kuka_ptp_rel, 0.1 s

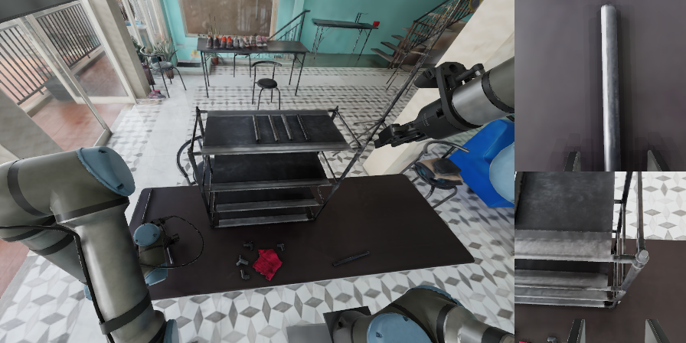R joints -74 -59 -103 -81 84 12, 400 -403 659, 48 1 -88, 3 -100 0, 45. L joints -74 -140 -142 25 92 -7, 425 346 18, 24 10 -97, 39 -92 0, 50. Camera 75 1 952, 64 -12 -76, -12 -99 6

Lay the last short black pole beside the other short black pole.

R: GRIP(45.7)
L: GRIP(46.4)
